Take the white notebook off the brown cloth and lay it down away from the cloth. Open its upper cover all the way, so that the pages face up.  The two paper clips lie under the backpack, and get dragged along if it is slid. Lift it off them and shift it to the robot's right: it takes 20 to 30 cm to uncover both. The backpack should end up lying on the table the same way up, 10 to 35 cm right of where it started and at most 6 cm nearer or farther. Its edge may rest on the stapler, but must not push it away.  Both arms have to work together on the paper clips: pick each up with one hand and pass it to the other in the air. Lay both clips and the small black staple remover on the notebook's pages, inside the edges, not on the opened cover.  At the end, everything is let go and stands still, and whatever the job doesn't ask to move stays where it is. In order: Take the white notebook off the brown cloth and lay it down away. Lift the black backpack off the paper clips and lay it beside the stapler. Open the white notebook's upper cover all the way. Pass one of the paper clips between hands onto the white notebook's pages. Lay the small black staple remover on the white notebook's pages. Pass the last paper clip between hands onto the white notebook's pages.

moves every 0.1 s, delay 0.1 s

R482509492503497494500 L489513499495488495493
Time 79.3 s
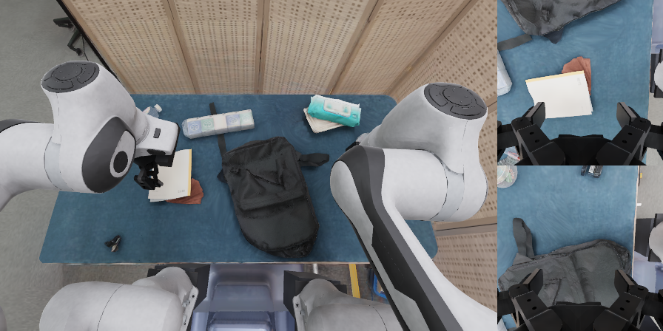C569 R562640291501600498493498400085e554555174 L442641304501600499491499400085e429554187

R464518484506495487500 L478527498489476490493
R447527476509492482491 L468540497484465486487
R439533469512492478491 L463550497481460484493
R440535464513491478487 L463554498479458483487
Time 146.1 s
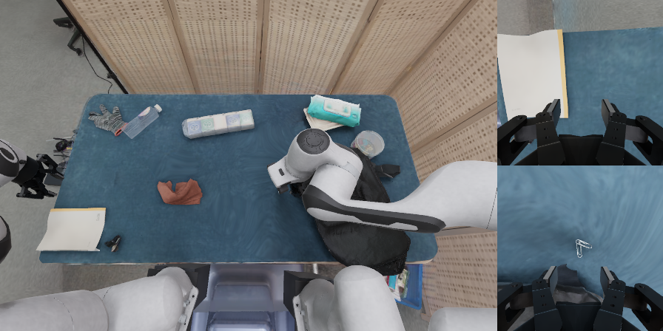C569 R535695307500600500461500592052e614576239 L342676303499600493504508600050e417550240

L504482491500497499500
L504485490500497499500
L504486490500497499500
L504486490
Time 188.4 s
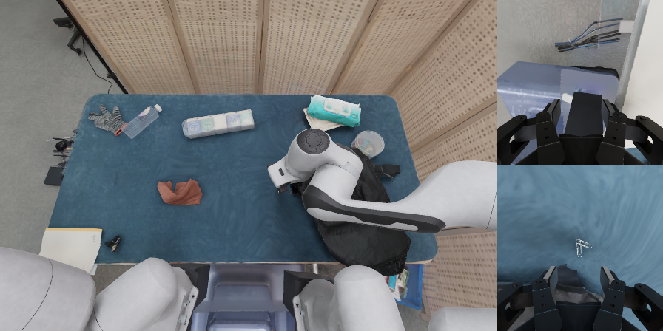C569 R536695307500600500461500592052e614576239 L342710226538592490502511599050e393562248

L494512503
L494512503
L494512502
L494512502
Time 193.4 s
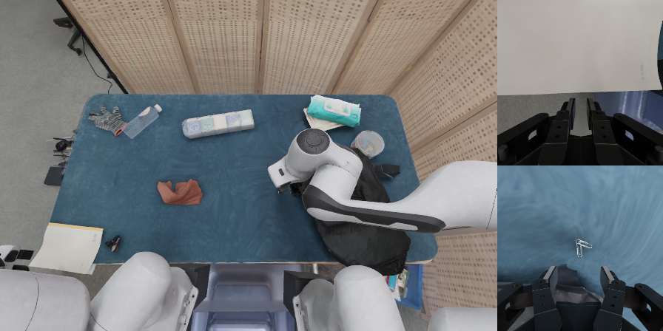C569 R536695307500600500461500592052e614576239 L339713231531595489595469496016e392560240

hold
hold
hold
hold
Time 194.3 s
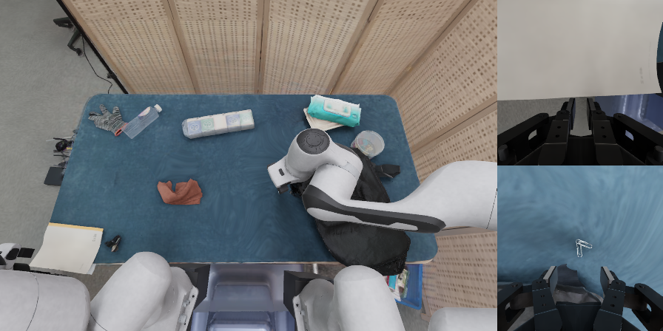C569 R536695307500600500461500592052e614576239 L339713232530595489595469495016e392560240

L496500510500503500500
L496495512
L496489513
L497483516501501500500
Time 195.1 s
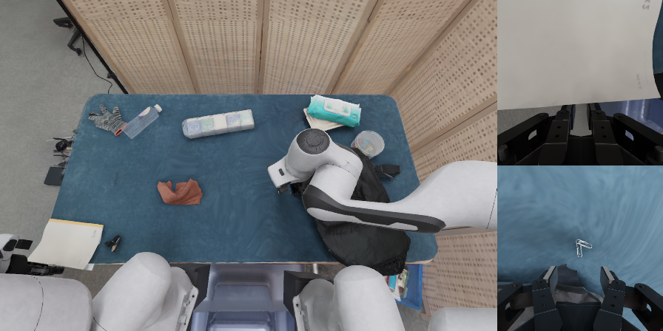C569 R536695307500600500461500592052e614576239 L338708238528595490595471492016e396557239

L505477527519501496500
L505477527522501496500
L506477528523501496500
L505476530523501496500
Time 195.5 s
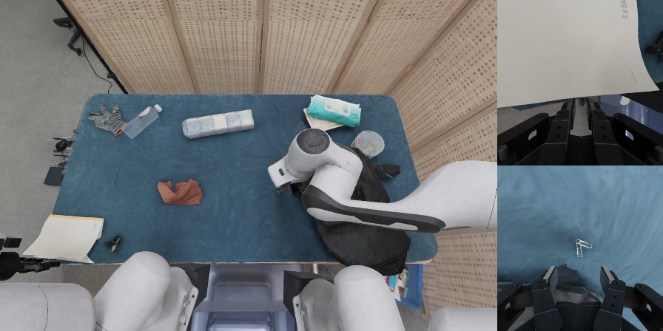C569 R536695307500600500461500592052e614576239 L339701245531595507595470487016e400555235

L505475532523501496500
L504474535522501497500
L503474537521501497500
L502473540518501498500
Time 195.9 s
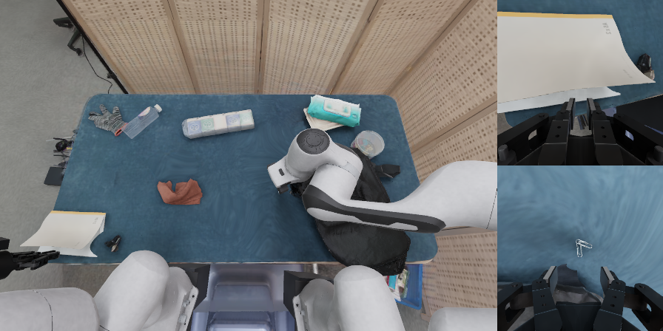C569 R536695307500600500461500592052e614576239 L340696251533592522594470482016e403553232

L501473543516501498500
L501474548512502499500
L501474551509502499500
L502476555507501499500
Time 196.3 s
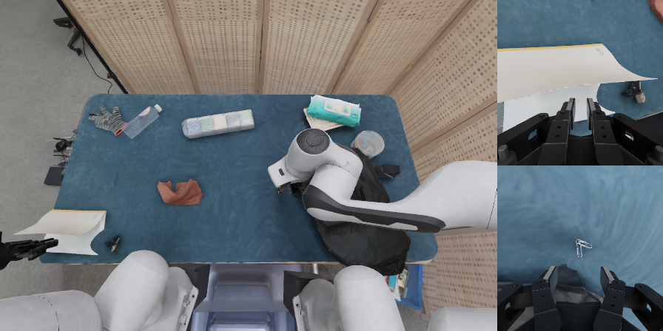C569 R536695307500600500461500592052e614576239 L342688262534588532594472478016e407551230

L503477559505500499500
L504480562505500498500
L504482564504500498500
L505488565504500498500
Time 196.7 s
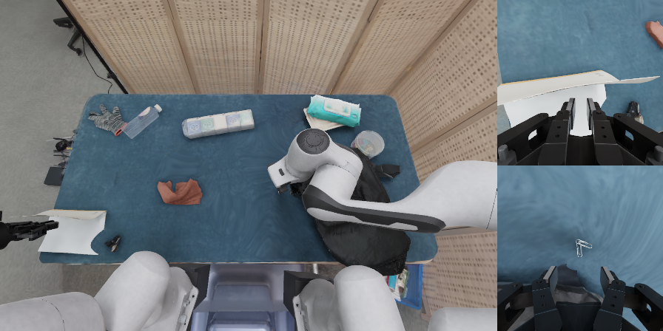C569 R536695307500600500461500592052e614576239 L342683275533588533594473477016e410550231

L506494566504500497500
L504502565503499498500
L501509564503499498500
L499518562
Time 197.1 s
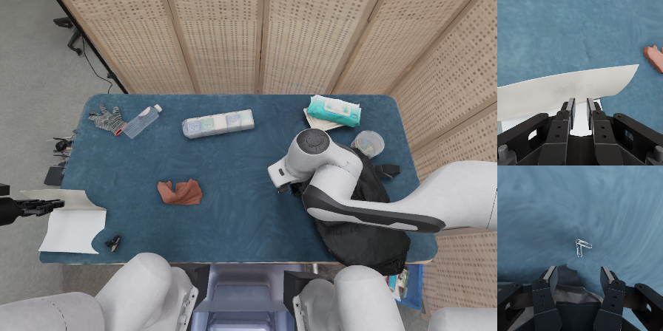C569 R536695307500600500461500592052e614576239 L346680291534587535593473477016e411550234

L498525561
L495510549494498503500
L493492537486497509500
L492472525481497512500
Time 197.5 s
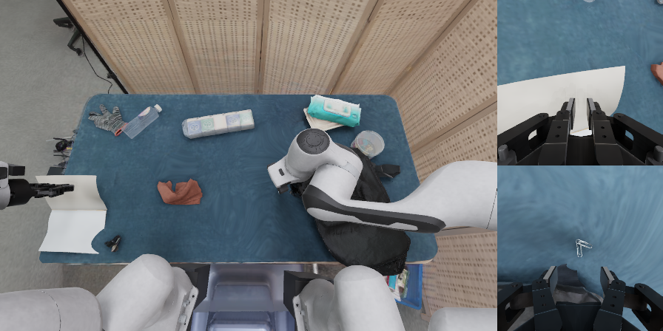C569 R536695307500600500461500592052e614576239 L347683304532589532594474479016e409552239

L494458517480497514500
L497458511485497511500
L499465506489498509500
L502481503494499504500
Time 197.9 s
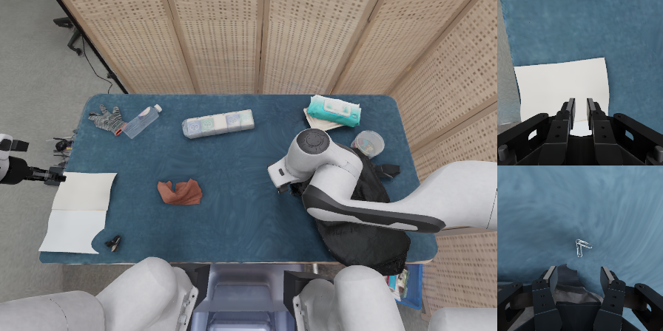C569 R536695307500600500461500592052e614576239 L345673309517598514598485486016e414550238

L503493501497500500500
L504501501498500498500
L505504500498501497500
L505504500498501497500
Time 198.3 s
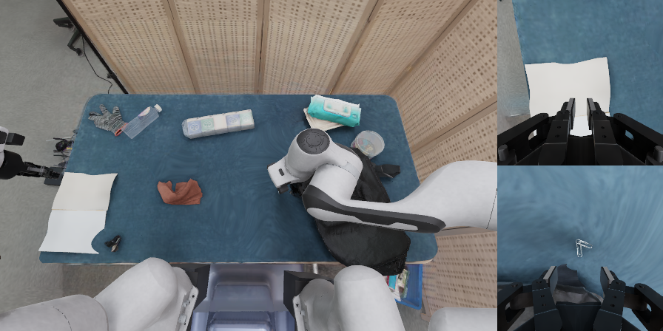C569 R536695307500600500461500592052e614576239 L344669309513599512599489488016e417549236

L505504501498501497500
L503504502
L501503502
L499502503
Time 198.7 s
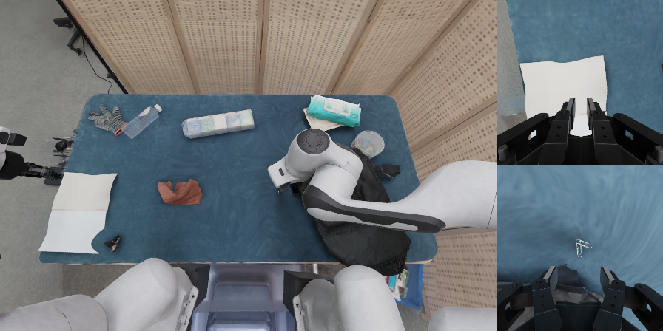C569 R536695307500600500461500592052e614576239 L346669308515598510598487488016e417549236

L497502502
L497501503
L497501502
L498500502
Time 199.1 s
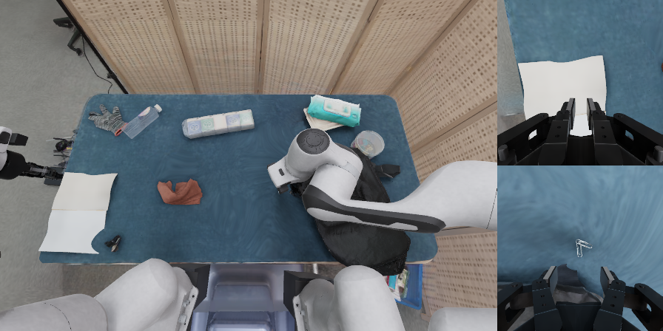C569 R536695307500600500461500592052e614576239 L346670309515598510598486488016e417549236

L499500501
L500499501
hold
hold
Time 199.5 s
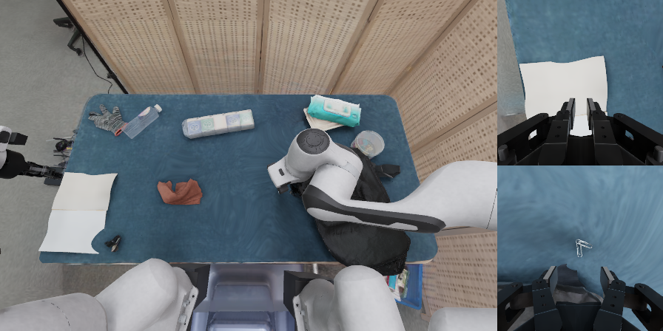C569 R536695307500600500461500592052e614576239 L345670309515598510598486488016e416550237

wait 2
R500510500
R500520499500501500500
R500530499500502501500
R498536498500502500500
R497534499499502500500
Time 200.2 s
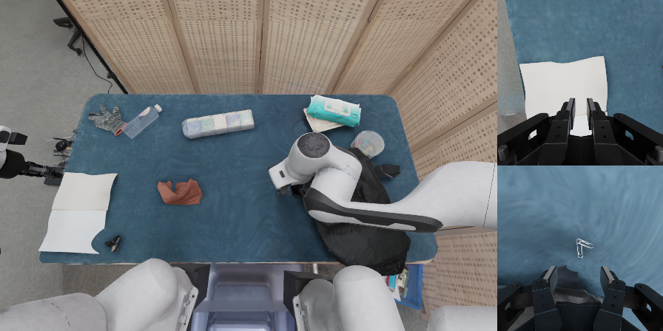C569 R536700307500600501463499593052e614577240 L345670309515598510598486488016e416550237

R496530500
R496523504
R497518508
R498512510
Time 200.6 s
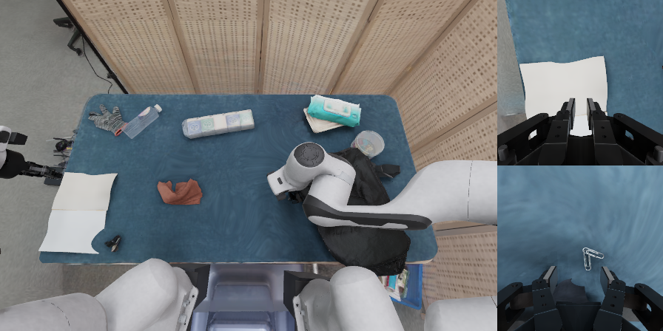C569 R536708304500600500464500593052e613579245 L345670309515598510598486488016e416550237

R499507511
R499504511
R499503511
R499503511
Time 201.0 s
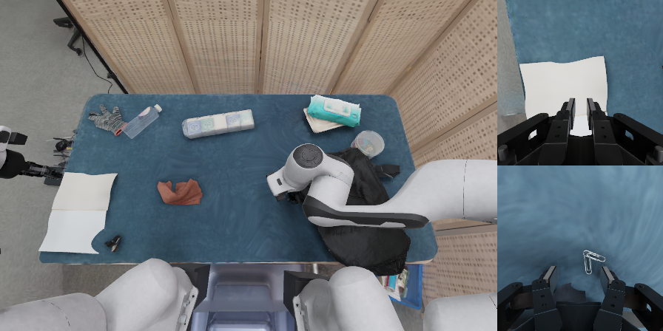C569 R536710304500600499464500593052e613580247 L345670309515598510598486488016e416550237

R499503511
R499503510
R499502507
R499501503
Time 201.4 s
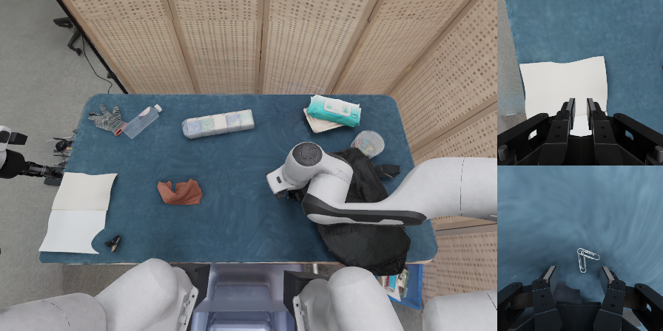C569 R536710306500600500464500593052e613581248 L345670309515598510598486488016e416550237

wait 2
R501499499
R502499499
R502499499
R502499499
R502499499
R502499499
R502499499
R502499499
R501499499
R501499498
